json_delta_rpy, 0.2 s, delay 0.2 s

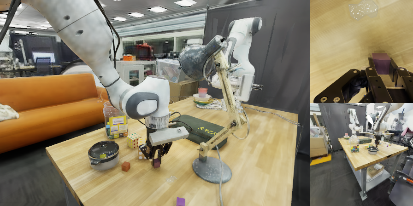R 605 -229 29, 1 0 -100, -80 61 -1, 25. Camera 143 -477 440, 84 46 -29, 49 -87 1

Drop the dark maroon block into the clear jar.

{"arm": {"position": {"x": 11.4, "y": 30.0, "z": 39.5}, "rotation": {"roll": 0.1, "pitch": 0.1, "yaw": -3.9}, "grip": 0.00}}
